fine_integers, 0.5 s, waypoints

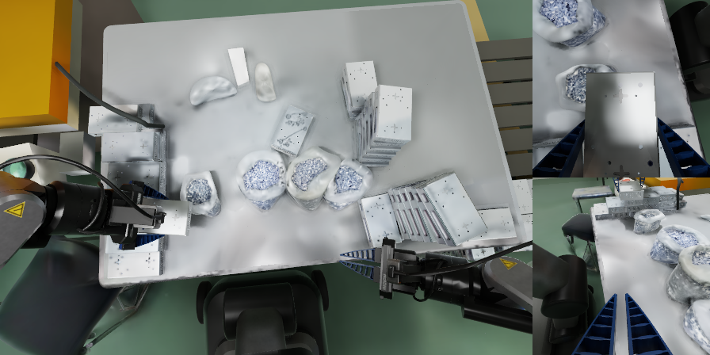R 172 -207 123, 20 84 -50, 97 -23 0, 10. L 309 215 131, -8 -49 -87, -99 15 0, 80. Camera 267 -23 754, 18 -3 -98, -9 -100 1
17167,-20691,12330,-17898,-14263,-10351,1018,30899,21535,13057,17610,-20557,4667,7997

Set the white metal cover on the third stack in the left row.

17179,-20711,12318,-17877,-14239,-10360,932,32964,27083,13455,18459,-19914,4917,6460
